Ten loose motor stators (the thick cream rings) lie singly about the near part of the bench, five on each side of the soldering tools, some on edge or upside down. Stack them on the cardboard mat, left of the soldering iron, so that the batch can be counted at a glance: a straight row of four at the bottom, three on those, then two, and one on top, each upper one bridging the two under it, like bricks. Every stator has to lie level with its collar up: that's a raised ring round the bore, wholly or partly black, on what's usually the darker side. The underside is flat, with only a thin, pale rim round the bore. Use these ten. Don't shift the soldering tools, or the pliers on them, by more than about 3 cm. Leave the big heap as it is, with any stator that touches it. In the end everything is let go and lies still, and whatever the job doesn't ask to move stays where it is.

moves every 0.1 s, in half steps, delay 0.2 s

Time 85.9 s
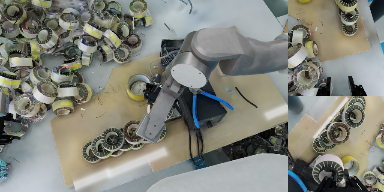C568 R503662308478598502414480547017e597604315 L415665291544590506514500401037e393590206

R407488452500504477490 Le498514495
R428504464500502481490
R462520480500502487490e431470479
R481526493
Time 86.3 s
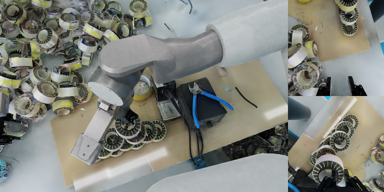C568 R483659297496600500414496551017e564588318 L415665291544590506514500401037e393592206

R497516503
R498504499
hold
hold
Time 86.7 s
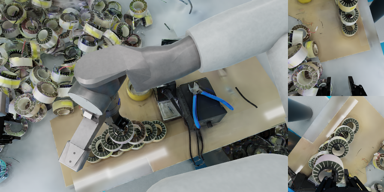C568 R479663295500600500414500551017e556586316 L415665291544590506515500401037e393592206

R499510502498502499490
R501522504
R500536506
R501540504e497494497
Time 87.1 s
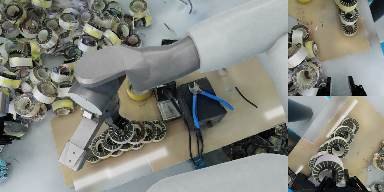C568 R479664295500600500414500552017e556586316 L415665291544590506515500401037e393592206

R501536503e495484496
R502526507
R501516504
R500512500
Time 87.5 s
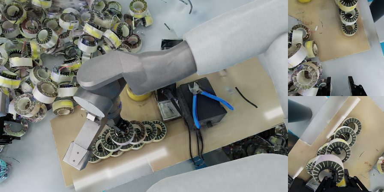C568 R479672296500600499415500552017e555587316 L415665291544590506515500401037e393592206

R498506499e497488497
Re498484495
R499498504
hold
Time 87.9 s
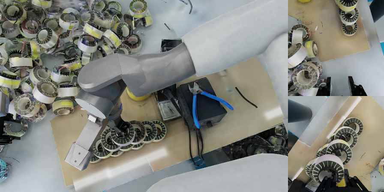C568 R480674296500600499415501552017e554587316 L415665291544590506515500401037e393592206

hold
hold
R500498500499500502521
R500498500499500502521
R500500500500500500518
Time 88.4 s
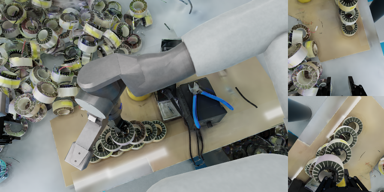C568 R479674296500600499415500552018e554585315 L415665291544590506515500401037e393592206

hold
hold
hold
hold
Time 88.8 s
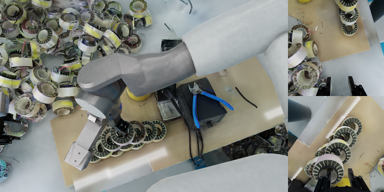C568 R479674296499600499414500552036e554585315 L415665291544590506515500401037e393592206

R502486501
R502472501
R514456507499504504500
R529450513496506505500
R566464530493512508500e595470507
R593482542490518511500e633484507
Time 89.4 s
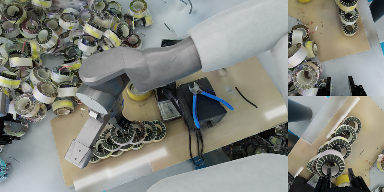C568 R482668297499600498415500553036e559583316 L415665291544590506515500401037e393592206

R620494556489522513500
R629496555486524514500
R633496556486526514500
R631496555486526514500
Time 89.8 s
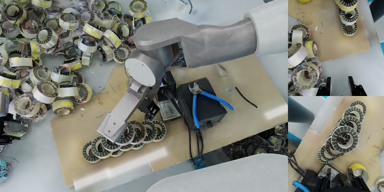C568 R501664305490599491422498563036e585581315 L415665291544590506515500401037e393592206

R631496555486524516500
R631494555486526516500
R631494555486528514500
R630496557486526514500
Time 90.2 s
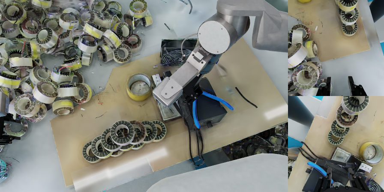C568 R527664316478596484433497574036e617588304 L415665291544590506515500401037e393592206

R621496554488524515500
R613496551489524513500
R580498537492518510500
R550498526495512507500
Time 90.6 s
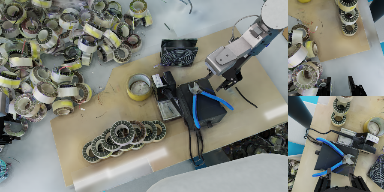C568 R552663326466592479446499584036e634596288 L415665291544590506515500401037e393592206

R521496512499506504500
R508496507
hold
hold
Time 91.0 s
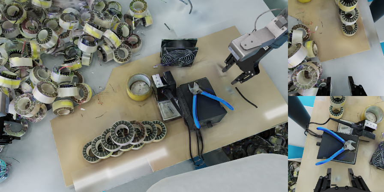C568 R561663330461590479452499588036e638597282 L415665291544590506515500401037e393592206

hold
hold
hold
hold
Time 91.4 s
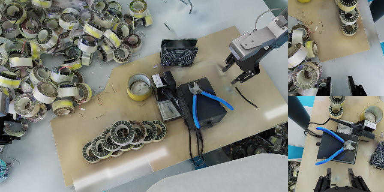C568 R561662330461590479452499588036e638597282 L415665291544590506515500401037e393592206

hold
hold
hold
hold
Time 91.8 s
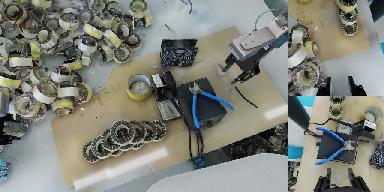C568 R561663330461590479452499588036e638597282 L415665291544590506515500401037e393592206

hold
hold
hold
hold
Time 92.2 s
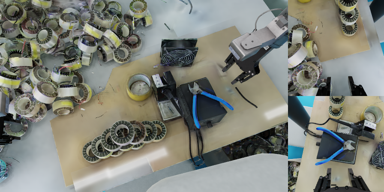C568 R561663330461590479452499588036e638597282 L415665291544590506515500401037e393592206

done
